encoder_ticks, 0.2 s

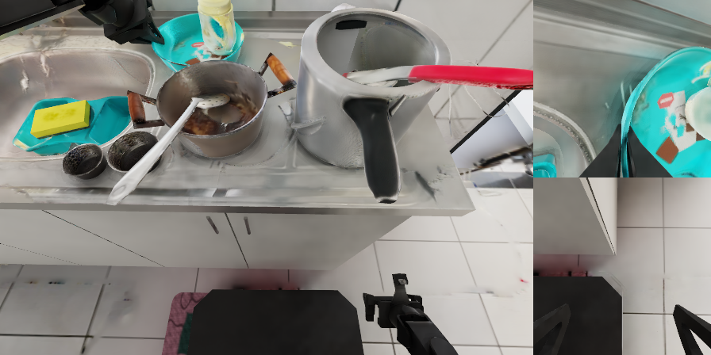R joints 25 11 -4 -69 -9 8 14, 265 -306 -421, 50 0 -86, 0 -100 0, 99. L joints 81 -41 -88 67 110 22 -47, 746 268 47, 46 -31 -83, 0 -94 35, 5. Torso joints 81. Base. Camera 219 24 345, 50 1 -86, 1 -100 -1
2336,2176,2002,1268,1943,2137,2208,99,2972,1577,1045,2814,3302,2297,1514,5,81,0,0,2048

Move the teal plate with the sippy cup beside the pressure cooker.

2336,2176,2002,1268,1943,2137,2208,98,2973,1607,1050,2814,3307,2330,1527,0,81,0,0,2048
